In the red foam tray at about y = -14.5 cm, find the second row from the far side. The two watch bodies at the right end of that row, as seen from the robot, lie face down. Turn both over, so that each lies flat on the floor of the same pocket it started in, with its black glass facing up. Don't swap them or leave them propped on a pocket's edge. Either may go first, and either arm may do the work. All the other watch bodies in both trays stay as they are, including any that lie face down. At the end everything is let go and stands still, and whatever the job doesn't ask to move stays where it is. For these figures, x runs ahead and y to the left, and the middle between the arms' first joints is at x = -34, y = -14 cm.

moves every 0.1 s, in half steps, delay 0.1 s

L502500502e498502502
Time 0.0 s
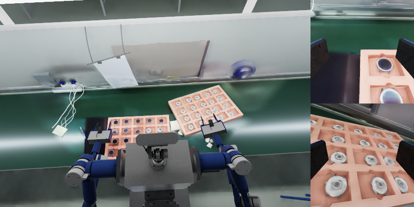C558 R594786398496535594594471515086e616770257 L397787386496536593600498505087e402773244

L508504506498502496500e494504508
L517508513497504492500e487510517
L525510522497506488500e480514527
L532510526495510484500e474516536
L540512531493512482500e469518544
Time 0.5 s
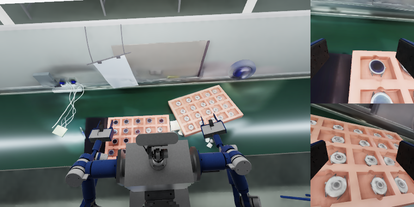C558 R594785399496535594594471515086e616770257 L402789390503538592599489501087e399775248

L548512533491514479500e465518554
L556510534489516479500e460518560
L562508532487518479500e456516567
L564506530485520479500e451512573
L565504524483522481500e449506577
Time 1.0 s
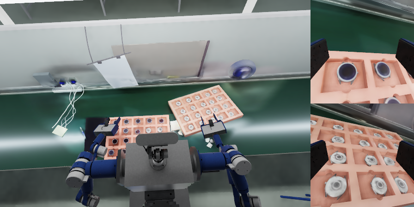C558 R594785399496535594594471515086e616770257 L416791398524545586595470489087e389779263

L565500518481524483500e449500579
L562496510481526485500e449494581
L558492504481526487500e449488581
L552490495479526491500e449482581
L545488487476526493500e449474579
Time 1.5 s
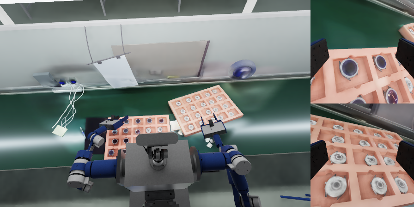C558 R594785399496535594594471515086e616770257 L432791401550553568585453476087e375778284

L535484480476526495500e451470575
L528480476478524497500e454466569
L520478471480522499500e458462561
L512476467480522501500e460460556
L506474468480520501500e465460552
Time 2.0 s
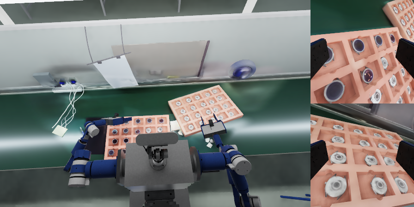C558 R594785399496535594594471515086e616770257 L441786394565563543576443469087e363770302

L500474468484516501500e467460542
L498476470486514501500e472464532
L496480474488512503500e478468529
L495482480490510503500e483474523
L495488484494508502500e487480515
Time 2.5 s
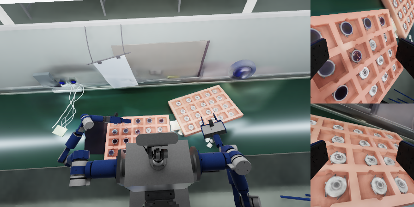C558 R594785399496535594594471515086e616770257 L441780386569568524572439467087e356760312

L497494490e494490506
L498498498e498496502
hold
hold
hold
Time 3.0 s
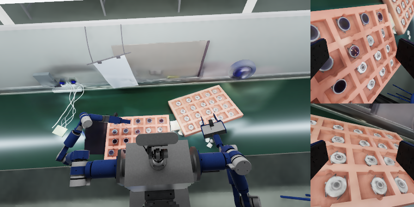C558 R594785399496535594594471515086e616771258 L440778384569569521572439466087e354758314

hold
R496502502500500504500e498502504
R485508509497502512500e495510514
R471516520495502524500e490520529
R450522531492500534500e483528545
R427524540487500543500e478534559
R403522544485498551500e475536575
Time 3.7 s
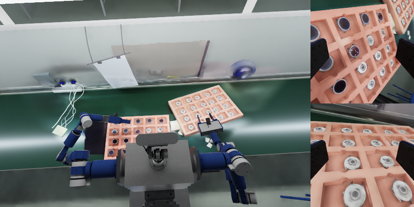C558 R585789403489538592598491516086e613775265 L440778384569569521572439466087e354758314

R379514546482494557500e473536584
R351506545476490559500e470534598
R327494537472484558500e467528612
R308480524471478554500e467518618
R295468505469474548500e464508624
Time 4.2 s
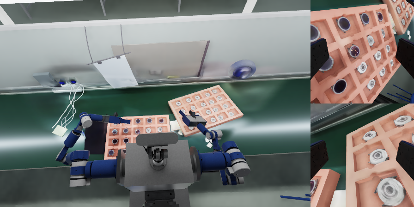C558 R547792414459544580587546519086e606783290 L440778384569569521572439466087e354758314

R293460485465468540500e464496630
R302458464464466528500e466484632
R317462442465466516500e466472632
R342472426468466504500e468460626
R371484420470468494500e470450620
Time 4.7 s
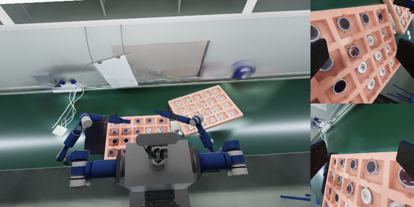C558 R496784404428551547564574519086e597779323 L440778384569569521572439466087e354758314

R405500422473474484500e471440612
R438514428478480475500e474434603
R468524440484484469500e476430593
R491528457490490467500e479432579
R510530475494496468500e482434565
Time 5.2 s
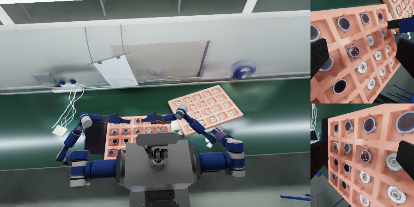C558 R478787386433572520575565516086e590764350 L440778384569569521572439466087e354758314

R521528489498500470500e485442553
R524522498500502474500e488450539
R520516501501502482500e490462527
R512508503501502490500e495478516
R506502500e498492506
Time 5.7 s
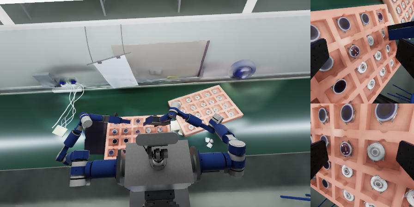C558 R482793384451585519587547514086e587751361 L440778384569569521572439466087e354758314

hold
hold
hold
hold
R496510498499500492482 L502502498502504492495
R490518495497502486482 L502504498507508484495
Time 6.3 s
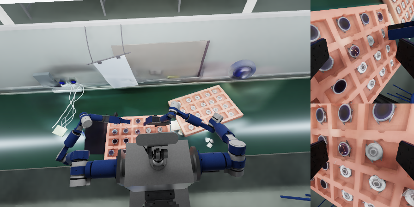C558 R483793384453586518588545513081e586750362 L440778384570568521571438465086e354758313

R488518495497502484476 L502506496507508480492
R488518493497502484481 L504506496507506480493
R488518493497502484475 L504506496507506480492
R488518495497500484480 L504504496507508480494
R492510496497500490492 L502502498505504488500
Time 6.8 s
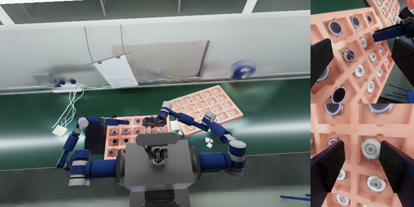C558 R480799382467593516594532510040e575746363 L441780383582554520557431455075e356763305

R494508496499500492480 L502502498505504490493
R494512496499502488481 L502504498507506486493
R492512496499502490492 L502504498505504486500
R494508498497500488480 L504502498505504486494
R498506498495502484481 L504502498507508482494
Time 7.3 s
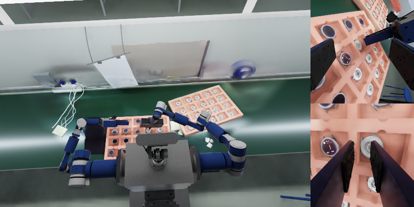C558 R479802381476596514597523508010e566743362 L441780383588543519547428449067e359766302

R496504498497502484500 L504504496509508481500
R496506498497502484500 L504504496509508481500
R496506498497502484500 L504504496507508480500
R494504496497500484500 L504502498507508480500
R494504496497500484500 L504502498509508481500
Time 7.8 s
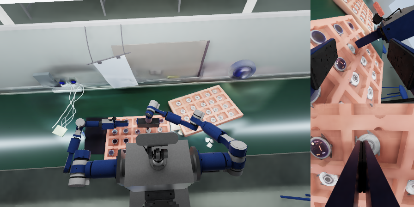C558 R478804381492599511600507506000e554736360 L442782382595526515530426440064e364770301

R496504498497502484500 L504502498509508479500
R496504498495502482500 L504502498507508478500
R496506498495502482500 L502502498509508481500
R494504496497502484500 L502500498509508481500
R496504496497502484500 L504500498509508481500
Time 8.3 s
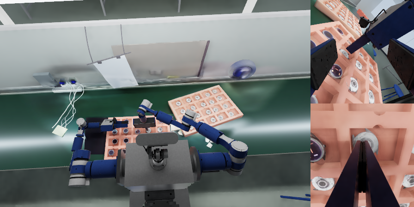C558 R478805380509599508600491504000e540726354 L443783382599507509511428432064e370773304

R496504498499500492500 L504500498505504488500
R496504496
R500508500
R502508500
R500506500
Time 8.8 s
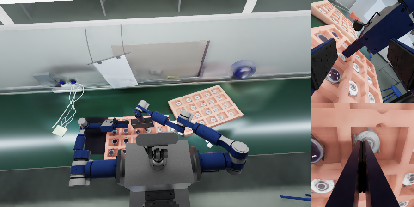C558 R477807380514599507599486504000e532717349 L443783382600500506505429429064e373773307

R500506500e492492494
R500506500
hold
hold
hold
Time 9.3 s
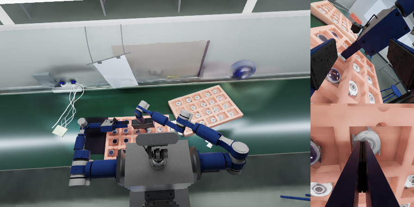C558 R477808380514599506599486504000e531716348 L443783382600500506505429429064e373773307

hold
R500510504e485482487
R499518508e481480483
R498514504
R498512500
R498510500
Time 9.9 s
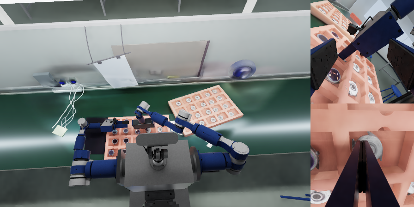C558 R477811381513599507599486504000e529714346 L443783382600500506505429429064e373773307

R498510500e502524502
R504506500e504522502
R508504501
R510504501
R510502501
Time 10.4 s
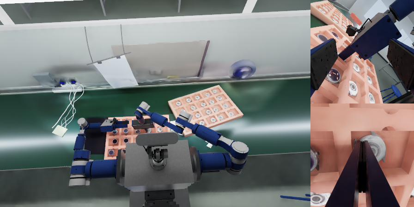C558 R477812381513599507599487504000e530716346 L443783382600500506505429429064e373773307

R512502501
R514502501e525530518
R514502501e519520513 L502500502
R514502501 L504500502
R512502501 L506500500
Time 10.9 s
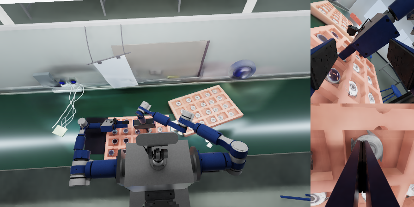C558 R479812381512599507599487505000e536723351 L443783382600500506504429429064e373773307

R514502501 L508500501
R514502501 L506500500
R514502501 L506500502
R514500501 L506500502
R514500503 L508500501
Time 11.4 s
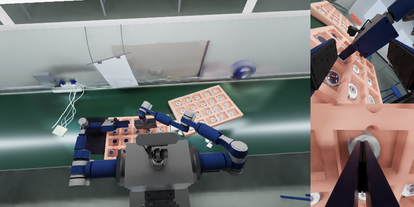C558 R482812381512599507599487505000e539726353 L445783382600500506504429429064e373774307

R514502503 L508500501
R512502501 L506500502
R512502501 L506500502
R514502501 L506498502
R510498501 L506500500
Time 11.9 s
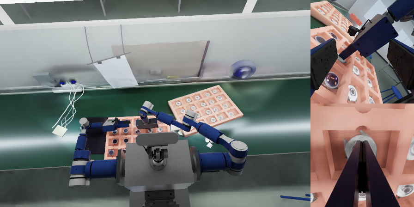C558 R484812381512599507599488505000e542729355 L446783382600500506504429429064e374774307

R506494500
R502492500
R500492500 L502500500
R500492500 L504500500
R500494500
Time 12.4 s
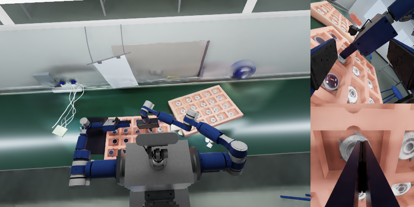C558 R486811381514599507599486504000e544729356 L447782382600500506504429429064e375774307

R498496500500500504540 L502500500
R494496500499500508540 L502500502
R496496500499500510534 L502500502
R496496500499500510512 L504498500
R496498500500500506500
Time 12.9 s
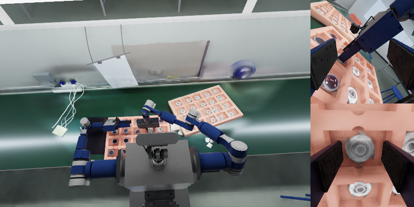C558 R485809381508599507600492505049e548731358 L448782382600500506504429429064e375774308

R494498500499500508500 L504500500
R492498499499500512500 L506502502
R496500502499500510500 L504500502
hold
hold
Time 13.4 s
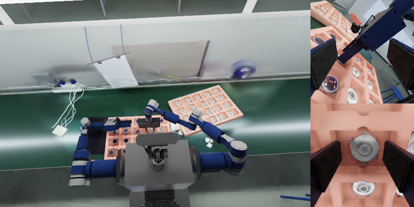C558 R483809381500600507600499505051e552735360 L449782383600500506504429429064e375775308

hold
hold
R504508496
R506518492
R504520496
R502518500
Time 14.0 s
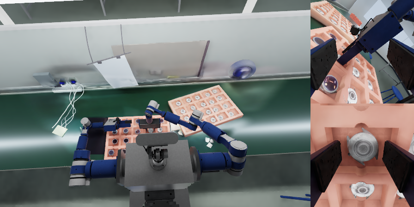C558 R484811380500600506600500505051e554736360 L449782383600500506504429429064e375775308

R500514500
R500514500
R500508502
R500504500
R500502500500500500476
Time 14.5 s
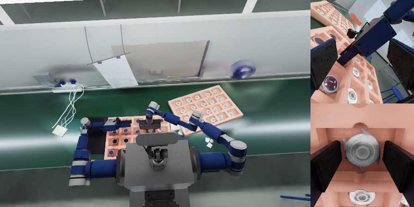C558 R484814381500600506600500504051e554737359 L449783383600500506504429429064e375775308

R500500500500500500476
R500500500500500500487
R500500500500500500487
R500500500500500500487
R500492500 L512500501
R500484500 L524500500
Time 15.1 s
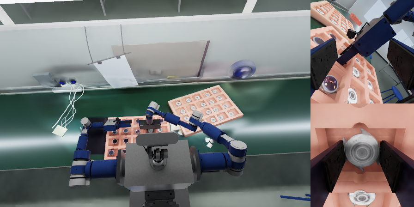C558 R484814381500600506600500504041e554737359 L449783383600500506504429429064e376775308

R500482498 L526500500
R500482498 L526500502
R500482500 L526500502
R500480500 L526500502
R498480500493506514490 L526500502
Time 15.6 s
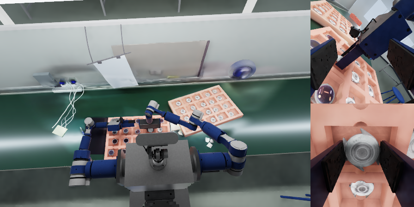C558 R484810380500600506600500505040e555737360 L456782383600500506504429429064e379776308

R498482500486512527490 L528500500
R502484502482514531490 L528502500
R498482502482512533490 L526502502
R498484502484512531490 L526500502
R498484502484514531490 L526500500
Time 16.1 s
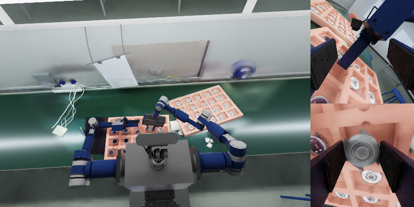C558 R483804380475597495597525494040e569743362 L463783383600500506504429429064e382777308

R498482504484514533490 L518500501
R498482504484514533490 L512500501
R498484504484512531490 L508500501
R496484504482512533490 L508500501
R496482504482514533490 L508500501
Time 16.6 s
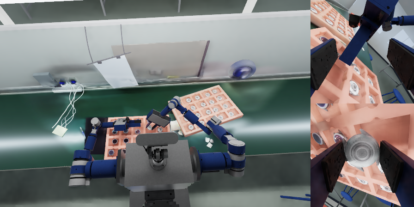C558 R482799381446583485583550477041e583754359 L467783384600500506504429429064e384778308

R498482504484512531490 L508500501
R498482504484512531490 L508500501
R498482504482514533490 L508500501
R496482504482514533490 L506500500
R498484504484512531490 L506500500
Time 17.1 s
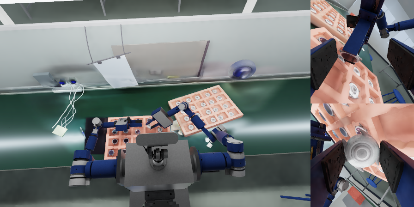C558 R480794382422560482561568459041e592764350 L469783384600500506504429429064e385778308

R498490502491508517490 L504500500
R498492502491508515490 L506500500
R498486502489508521490 L506500500
R500490500489508521490 L504500498
R498488502489508519490 L504500498
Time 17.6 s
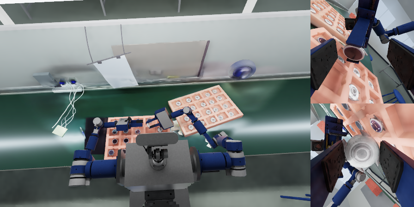C558 R480790382410541483543574448041e594771341 L470783384600500506504429429064e386779308

R498488502489506517490 L504500500
R498490502491506517490 L504500500
R498492502493506516490 L504500500
R498492502493506514490 L504500500
R498490502493506514490 L504500500
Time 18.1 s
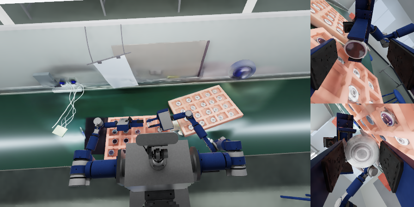C558 R480788383404525486528575440041e593775335 L471783384600500506504429429064e386779308

R498492502493504514490
R498492502493504514490 L502500500
R498492502493506512490 L504498500
R498492500493506512490
R500492502493504514490 L504500500
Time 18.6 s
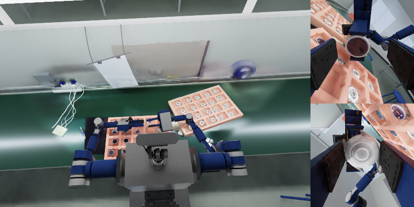C558 R479785384401513490517574434041e591777330 L472783384600500506504429429064e387779308

R498492502491504513490 L504500500
R498490502491506513490 L504500500
R498492500493506514490
R500496500498502508490
hold
